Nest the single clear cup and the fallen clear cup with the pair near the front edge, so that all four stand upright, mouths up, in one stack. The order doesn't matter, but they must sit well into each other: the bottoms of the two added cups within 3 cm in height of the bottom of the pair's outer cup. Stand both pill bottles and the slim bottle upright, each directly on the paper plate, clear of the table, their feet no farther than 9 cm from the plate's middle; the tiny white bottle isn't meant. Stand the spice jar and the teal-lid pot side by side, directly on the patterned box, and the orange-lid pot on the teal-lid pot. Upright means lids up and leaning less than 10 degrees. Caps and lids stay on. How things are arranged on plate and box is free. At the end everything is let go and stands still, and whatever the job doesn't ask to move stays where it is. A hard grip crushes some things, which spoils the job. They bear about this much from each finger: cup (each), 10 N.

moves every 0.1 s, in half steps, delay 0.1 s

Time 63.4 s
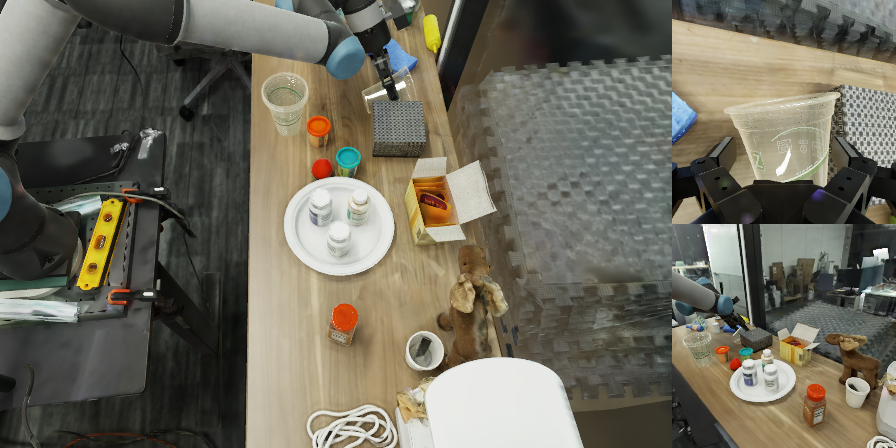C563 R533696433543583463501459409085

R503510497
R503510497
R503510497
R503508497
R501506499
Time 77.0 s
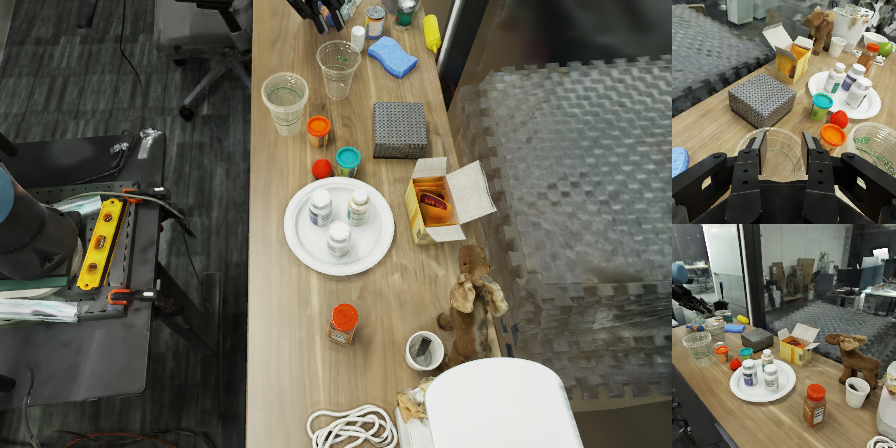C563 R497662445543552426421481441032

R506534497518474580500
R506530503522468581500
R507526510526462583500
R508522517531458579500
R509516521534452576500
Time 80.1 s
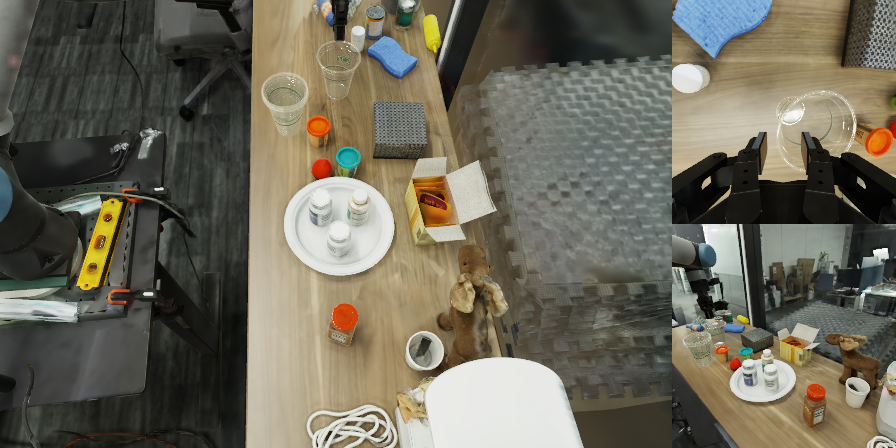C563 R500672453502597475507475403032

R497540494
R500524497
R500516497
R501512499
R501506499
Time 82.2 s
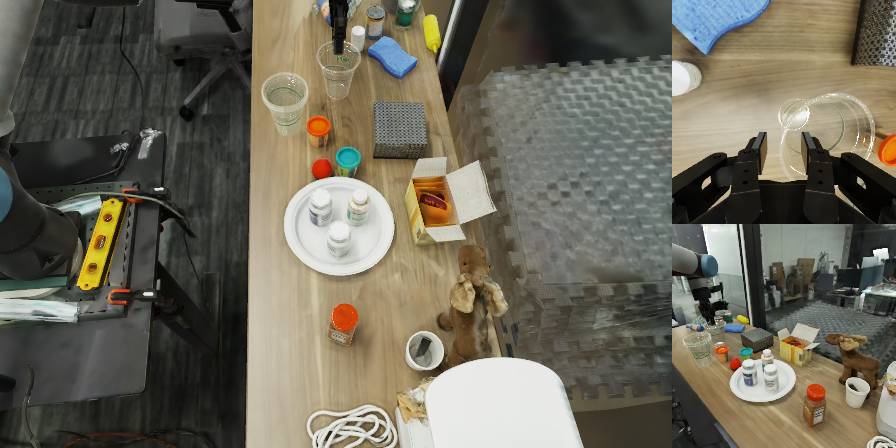C563 R500679452502597475507475404025

R499500501500500500489
hold
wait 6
R500498489486500500500
R502498479473500498500
R504492469473500498500
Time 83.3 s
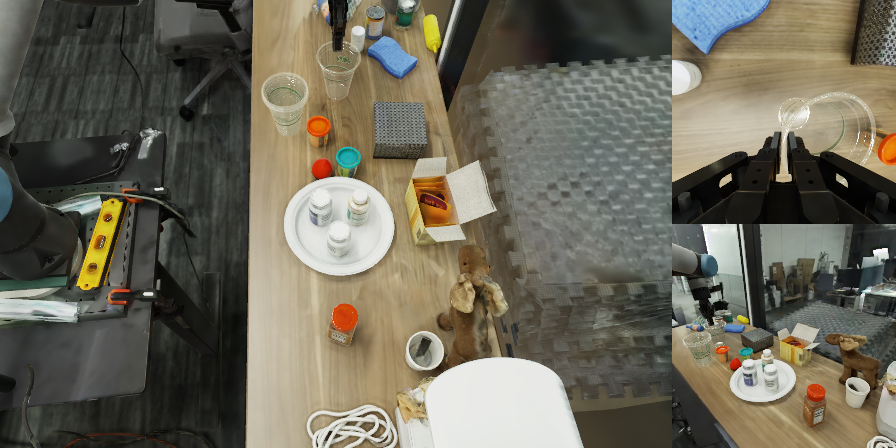C563 R500679452502596473507473404007

R504488463479500498500
R504476466487500498500
R502464468494500500500
R502432476
R502406482
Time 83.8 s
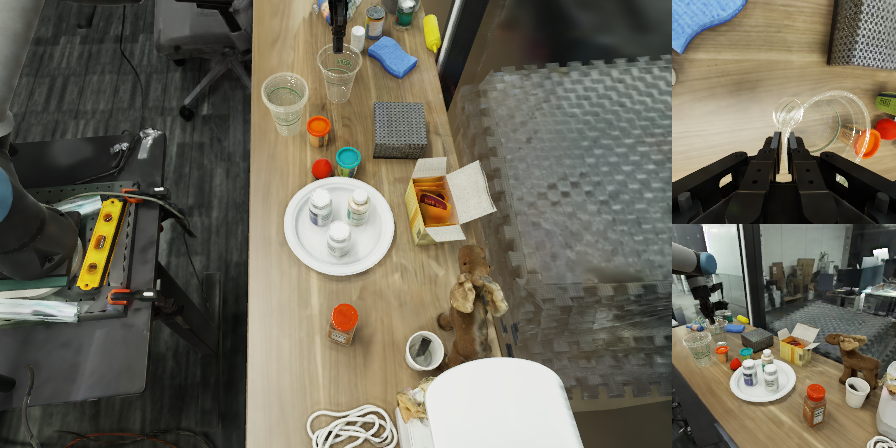C563 R500677448503593464507464407007

R503382489
R503366492
R503358494
R503354494
R502388496
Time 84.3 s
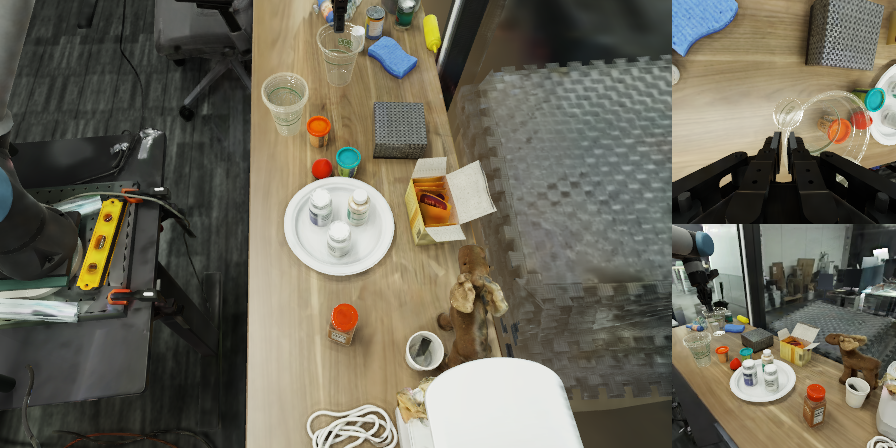C563 R500659446502593464507464407007

R502422496
R503454497
R503476497
R503486497
R503494497
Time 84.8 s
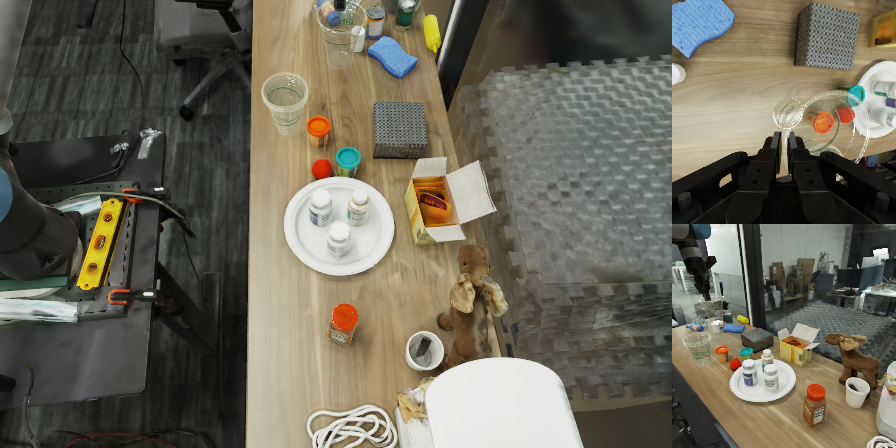C563 R500648446502593464507464407007

R503498497
hold
hold
hold
hold
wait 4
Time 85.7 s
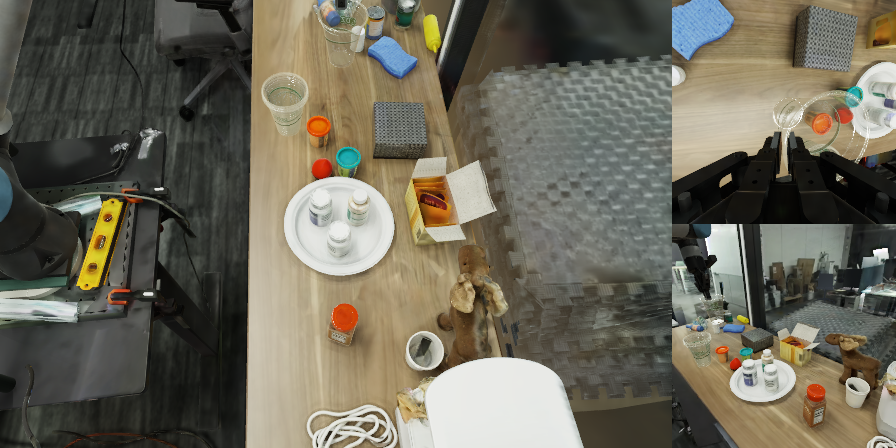C563 R501647445503593464507464407007

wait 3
R489496491500502500500
R464488468500512500500
R428478436500522500500
R392472404500534500500
R364472384501542499500
R356478381501544499500
R374486399501538499500
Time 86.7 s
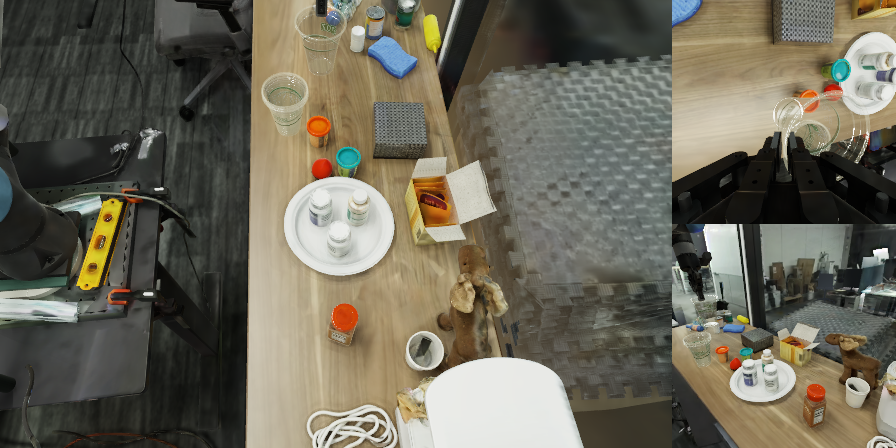C563 R489645435498593464496464407007

R410492431500526500500
R444498459500516500500
R471500478500508500500
R486500488
R494500494
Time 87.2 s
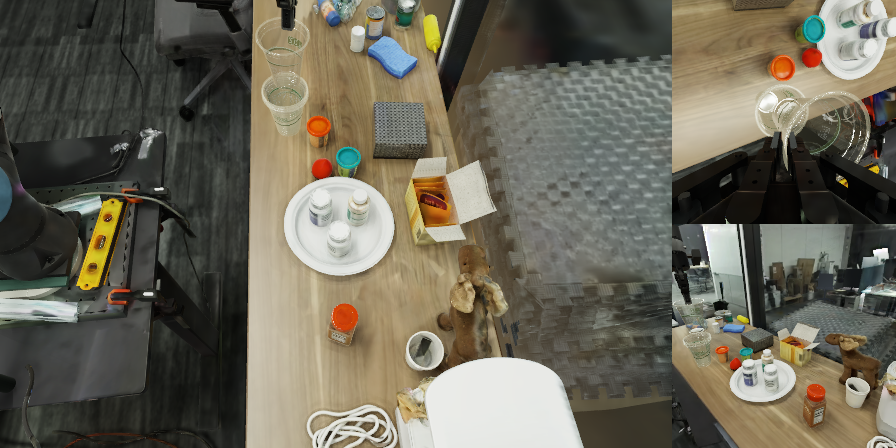C563 R476643425494593464484464408007

hold
hold
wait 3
R504532502
R506604503
R503674500
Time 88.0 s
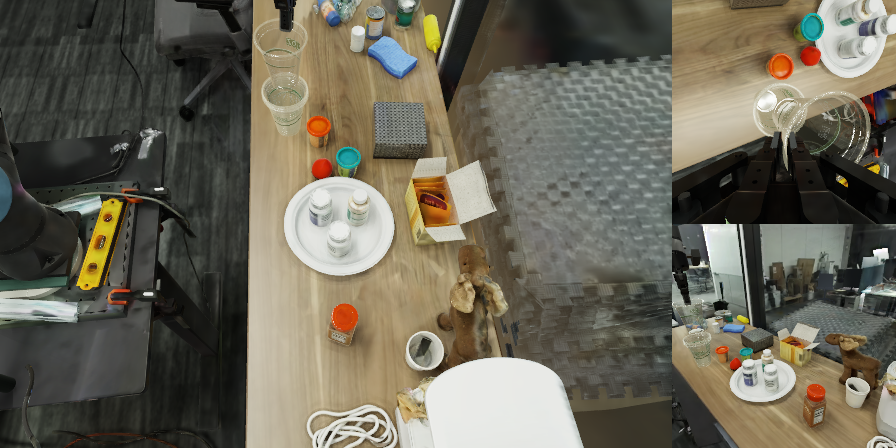C563 R476644425494593465483464408007

R499692499
R496656496
R494606497
R494562497
R496534498
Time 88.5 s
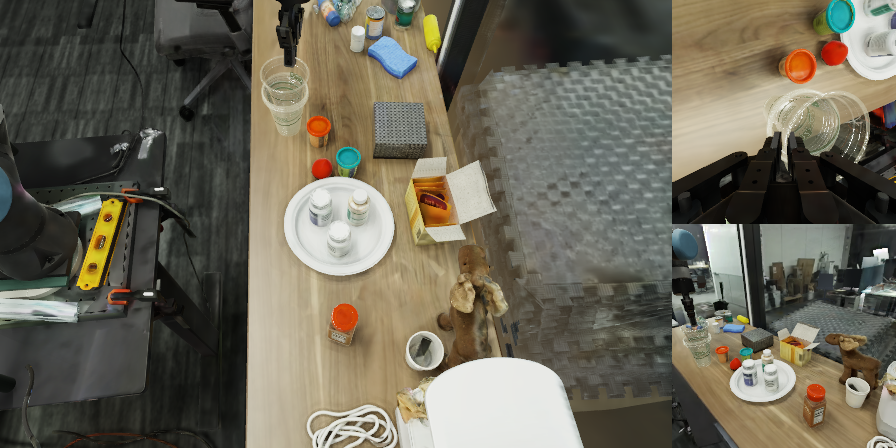C563 R476666425494593465483464408007

R499518499
R500512500
R500508500
R500504500
hold
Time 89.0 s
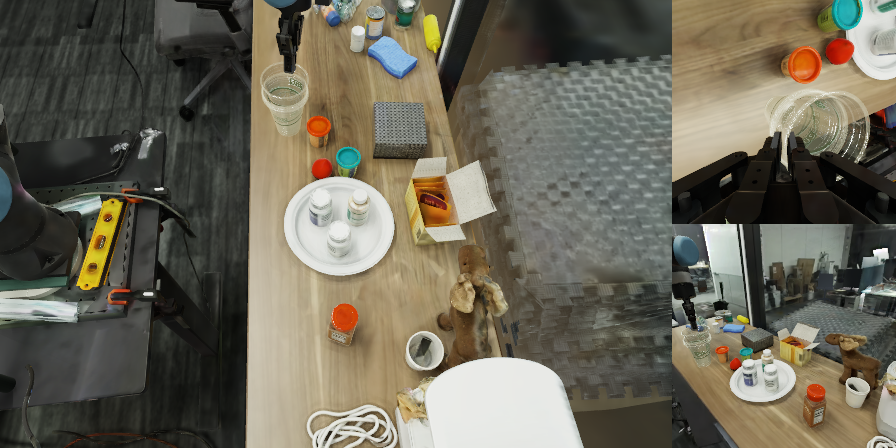C563 R476669424494593465483464408007

hold
hold
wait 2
R500498500500500500529
R500498500500500500529
R501498501500500500529
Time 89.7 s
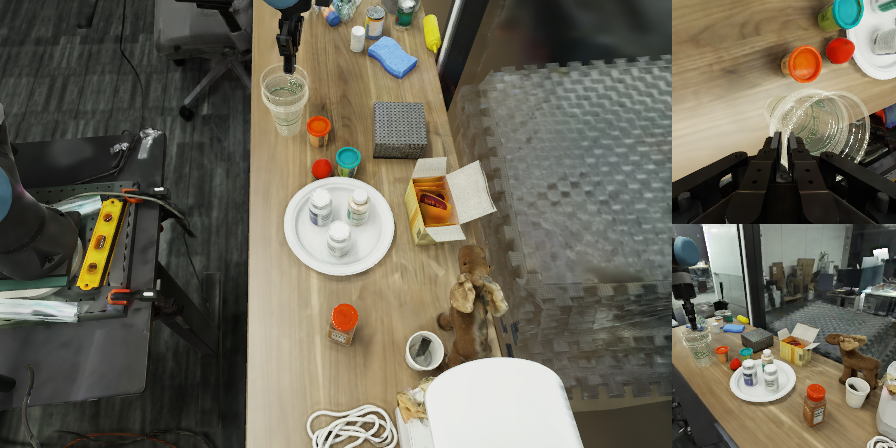C563 R476669424493593464483464408007

R501498501500500500529
R501498501501500499515
hold
hold
hold
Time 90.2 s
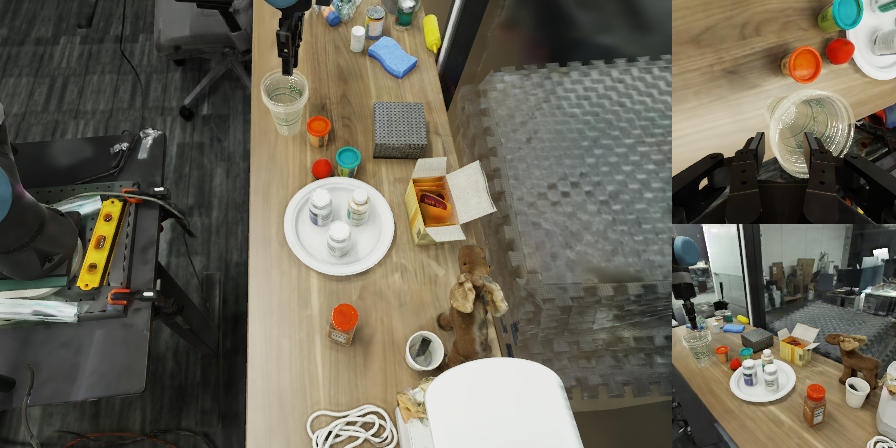C563 R476669424494593465483464408035

hold
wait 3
R499466499
R499434499
R500402500499500501534
R501380499500500500534
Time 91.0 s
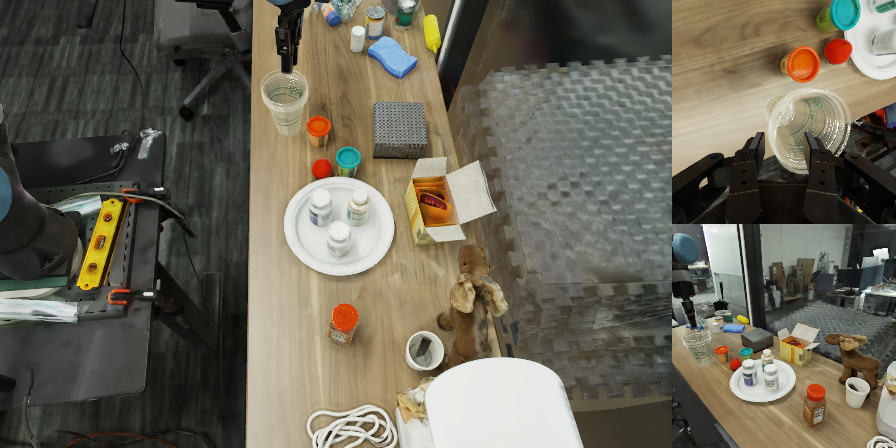C563 R475666424494593465483464408035

R503402500500500500534
R503430500500500500534
R501458501500500500521
R501478501500500500506
R501488501
